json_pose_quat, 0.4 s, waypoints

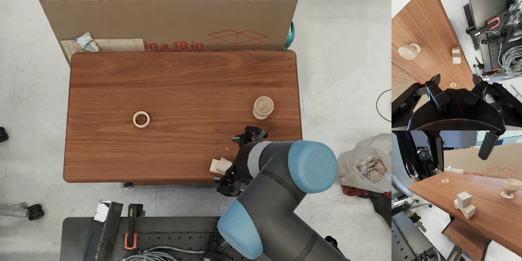R 454 -80 142, 17 37 -91, -92 40 0, 85. Camera 316 -23 972, 23 2 -97, 4 -100 -1
{"arm": {"position": [0.454, -0.080, 0.142], "rotation": [0.176, -0.536, 0.818, 0.112], "gripper": 0.085}}

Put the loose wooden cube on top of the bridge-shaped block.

{"arm": {"position": [0.453, -0.081, 0.141], "rotation": [0.175, -0.535, 0.819, 0.114]}}
